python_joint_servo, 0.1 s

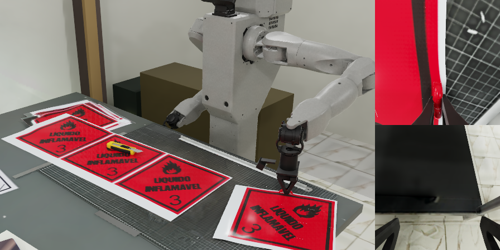R joints 46 -5 -6 119 2 -22 0, 303 -299 -228, 78 -10 -62, 0 -99 16, 90. L joints 76 88 -90 -92 6 30 74, 475 610 17, -1 1 -100, -90 -44 1, 9. Torso joints -177. Base. Head 5 52. Camera 1678 1315 851, -66 -64 -40, -70 72 0
right.servo_j([0.803, -0.082, -0.105, 2.080, 0.034, -0.383, 0.007])
right.gripper.move(0.090)
left.servo_j([1.327, 1.533, -1.576, -1.603, 0.105, 0.515, 1.296])
left.gripper.move(0.009)
torso.move(-0.177)
base.move(0.000, 0.000, 0.000)
head.move(0.084, 0.908)

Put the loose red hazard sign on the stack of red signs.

right.gripper.move(0.089)
left.servo_j([1.361, 1.541, -1.550, -1.610, 0.067, 0.505, 1.379])
left.gripper.move(0.000)
base.move(0.000, 0.000, 0.001)
